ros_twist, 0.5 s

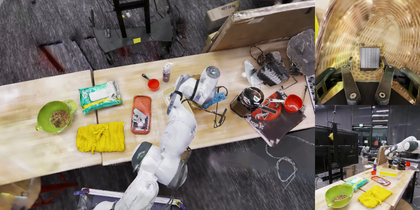R 674 -349 30, 0 0 -100, 49 -87 0, 57. Camera 244 -139 1216, 29 3 -96, 9 -100 0

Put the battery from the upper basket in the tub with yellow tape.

twist: {linear: {x: 0.000, y: 0.001, z: 0.003}, angular: {x: 0.00, y: 0.00, z: 0.00}}
gripper: {position: 0.000}
